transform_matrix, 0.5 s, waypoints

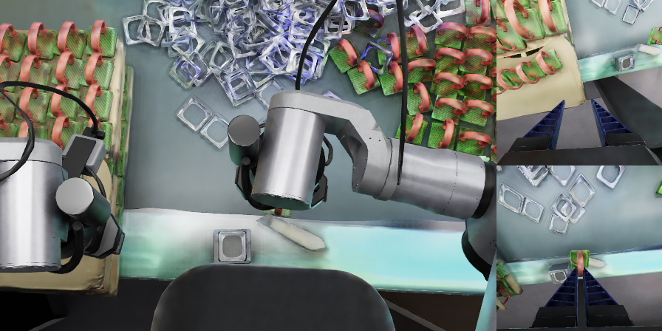R 267 -50 94, 0 0 -100, -9 -100 0, 11. L 192 208 192, 0 1 -100, -20 -98 -1, 55. Camera 138 -8 1127, 17 1 -99, 4 -100 0
right matrix: 0.996 -0.092 -0.003 0.267 -0.092 -0.996 0.002 -0.050 -0.003 -0.002 -1.000 0.094; gripper: 0.011
left matrix: 0.980 -0.197 0.000 0.192 -0.197 -0.980 0.005 0.208 -0.001 -0.005 -1.000 0.192; gripper: 0.055

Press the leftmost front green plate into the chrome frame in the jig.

right matrix: 1.000 0.006 0.005 0.226 0.006 -1.000 0.001 -0.011 0.005 -0.001 -1.000 0.094; gripper: 0.000
left matrix: 1.000 -0.027 -0.002 0.191 -0.027 -1.000 0.003 0.248 -0.002 -0.003 -1.000 0.198; gripper: 0.056
